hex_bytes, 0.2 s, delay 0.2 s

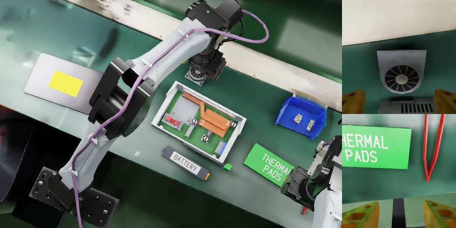R 293 961 49, 0 100 0, 87 0 -49, 39. L 71 1012 372, -1 100 -2, 85 0 -52, 65. Camera 1064, 0 97 24, 100 0 0

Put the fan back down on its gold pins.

80080080080080080093480280380B8008008004CA
